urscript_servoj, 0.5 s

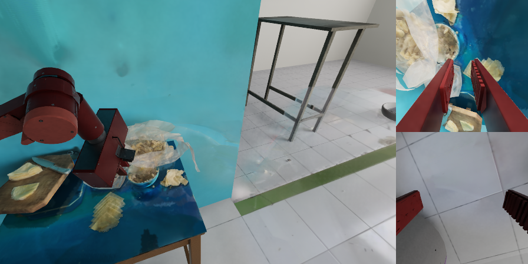R joints 117 -77 -88 -77 18 51 -7, 374 -379 -426, 23 3 -97, 1 -100 -3, 92. L joints -37 69 -18 -95 -70 100 23, 694 211 184, 33 -2 -94, -94 2 -33, 18. Base. Camera 322 1 567, 82 0 -58, 0 -100 -1
servoj([2.0447, -1.3509, -1.5377, -1.3368, 0.3135, 0.8946, -0.1298]) # right
rq_move(0) # right
servoj([-0.6446, 1.1960, -0.3228, -1.6624, -1.2212, 1.7485, 0.3962]) # left
rq_move(204) # left
set_base([0.000, 0.000, 0.0000])

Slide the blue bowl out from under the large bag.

servoj([-0.6357, 1.1816, -0.2268, -1.6354, -1.2102, 1.6360, 0.4043]) # left
set_base([0.001, -0.001, -0.0018])
